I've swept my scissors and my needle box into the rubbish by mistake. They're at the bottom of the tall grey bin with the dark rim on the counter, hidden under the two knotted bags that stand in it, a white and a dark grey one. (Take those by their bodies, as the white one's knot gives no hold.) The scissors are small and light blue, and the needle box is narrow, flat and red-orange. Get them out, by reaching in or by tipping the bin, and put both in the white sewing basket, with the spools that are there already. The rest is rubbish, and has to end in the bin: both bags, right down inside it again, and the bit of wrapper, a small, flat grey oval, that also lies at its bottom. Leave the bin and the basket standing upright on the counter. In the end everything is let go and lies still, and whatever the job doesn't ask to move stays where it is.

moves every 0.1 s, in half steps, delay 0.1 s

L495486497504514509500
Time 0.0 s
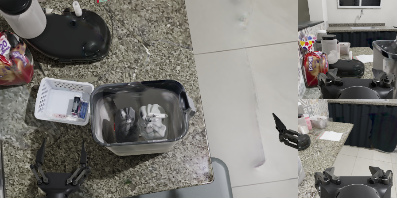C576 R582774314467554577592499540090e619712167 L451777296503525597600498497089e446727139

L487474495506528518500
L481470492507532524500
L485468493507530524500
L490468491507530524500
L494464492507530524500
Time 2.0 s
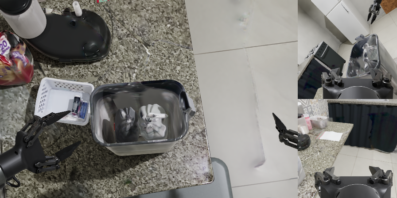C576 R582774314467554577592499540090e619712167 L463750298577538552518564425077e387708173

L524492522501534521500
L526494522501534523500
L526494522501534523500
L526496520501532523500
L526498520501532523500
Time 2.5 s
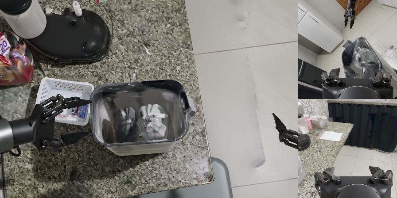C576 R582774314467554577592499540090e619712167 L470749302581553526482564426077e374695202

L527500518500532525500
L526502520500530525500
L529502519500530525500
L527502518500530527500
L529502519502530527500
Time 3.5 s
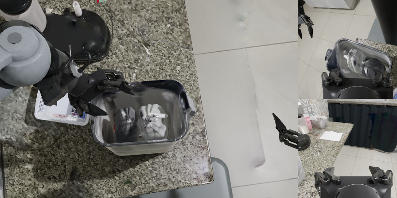C576 R582774314467554577592499540090e619712167 L486751310551585488421541455077e387662257

L535506516502528527500
L535508518502528527500
L522504513501516515500e545494547
L518504510501514513500e539500538
L518506512500516516500
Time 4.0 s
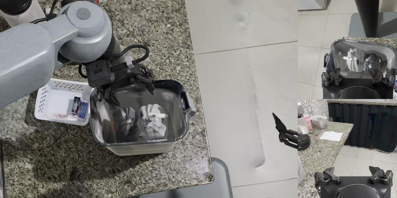C576 R582774314467554577592499540090e619712167 L493753313528594481406523474077e404654275

L526504510500518516500
L514502509500508508500
L511502507501506506500
L509504506502508511500
L515504506502510511500
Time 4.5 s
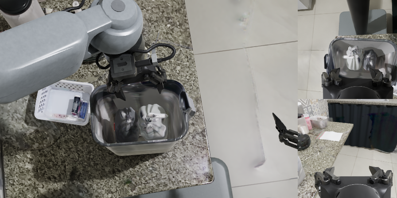C576 R582774314467554577592499540090e619712167 L496754314515597479402512484077e415651282

L515502507502510511500
L513502507500510510500
L511502505501508506500
L505502503
hold
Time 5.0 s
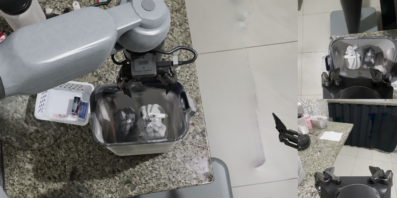C576 R582774314467554577592499540090e619712167 L499754315506598479400504492077e423650287

hold
hold
L501528494500498502494
L499558487500496502494
L497574477
L499574477
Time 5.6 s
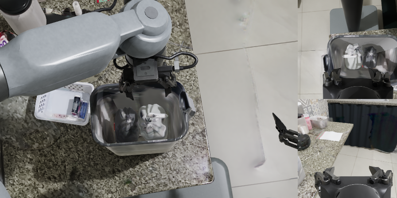C576 R582774314467554577592499540090e619712167 L500761315506598480401504491072e424653288

L501572478
L501572478e497552522
L503572478e499556522
L509570477
L508558483
